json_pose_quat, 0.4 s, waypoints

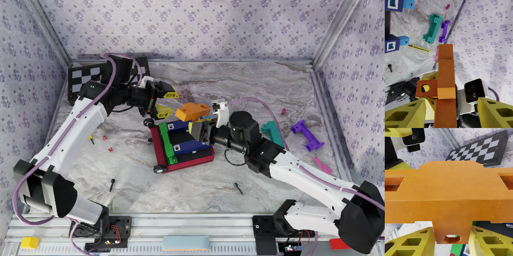R 258 -11 244, 55 79 -29, 55 -60 -58, 28. L 299 56 298, 14 -87 -47, 46 -36 81, 44. Camera -170 -2 953, 50 0 -86, 0 -100 0
{"right": {"position": [0.258, -0.011, 0.244], "rotation": [0.431, -0.794, -0.123, -0.411], "gripper": 0.028}, "left": {"position": [0.299, 0.056, 0.298], "rotation": [0.511, 0.823, 0.239, -0.063], "gripper": 0.044}}

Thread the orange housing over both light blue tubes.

{"right": {"position": [0.259, -0.009, 0.251], "rotation": [0.436, -0.787, -0.122, -0.420], "gripper": 0.016}, "left": {"gripper": 0.045}}
